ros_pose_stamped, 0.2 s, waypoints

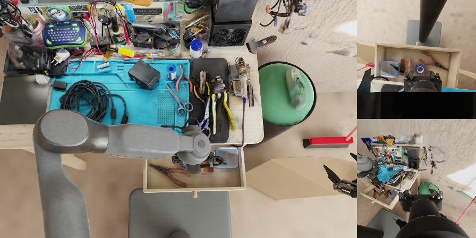R 295 -460 208, 76 30 -58, 37 -93 1, 89. L 345 -31 -33, -1 1 -100, -9 100 1, 66. Camera 180 7 1074, 28 -1 -96, -3 -100 0
right_pose: {position: {x: 0.2954, y: -0.4604, z: 0.2082}, orientation: {x: -0.872, y: -0.168, z: -0.452, w: 0.082}}
right_gripper: {position: 0.0894}
left_pose: {position: {x: 0.3450, y: -0.0305, z: -0.0328}, orientation: {x: 0.044, y: -0.999, z: -0.004, w: 0.003}}
left_gripper: {position: 0.0662}

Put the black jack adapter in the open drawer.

left_pose: {position: {x: 0.3482, y: -0.0277, z: 0.0142}, orientation: {x: 0.068, y: -0.998, z: 0.000, w: -0.001}}
left_gripper: {position: 0.0737}
